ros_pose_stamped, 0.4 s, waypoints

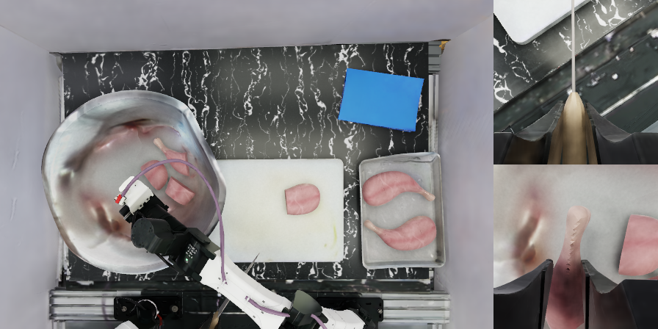R 339 294 120, 41 78 -47, 71 -60 -37, 29. L 25 90 105, 65 -42 -64, -55 -84 0, 20. Camera 455 0 852, -2 1 -100, 0 -100 -1
right_pose: {position: {x: 0.3387, y: 0.2943, z: 0.1202}, orientation: {x: -0.813, y: -0.274, z: -0.374, w: 0.353}}
right_gripper: {position: 0.0294}
left_pose: {position: {x: 0.0246, y: 0.0904, z: 0.1053}, orientation: {x: 0.868, y: -0.258, z: 0.407, w: 0.118}}
left_gripper: {position: 0.0199}

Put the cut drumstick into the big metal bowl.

right_pose: {position: {x: 0.3421, y: 0.3159, z: 0.0916}, orientation: {x: -0.799, y: -0.265, z: -0.391, w: 0.371}}
right_gripper: {position: 0.0000}
left_gripper: {position: 0.0000}
